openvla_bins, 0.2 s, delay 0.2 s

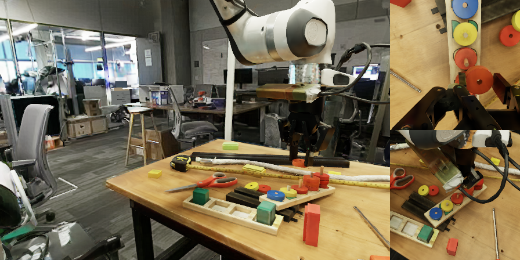R 251 70 580, -2 99 17, -47 -16 87, 35. Camera 298, -3 -98 -22

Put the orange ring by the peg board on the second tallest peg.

132 131 129 128 127 128 0
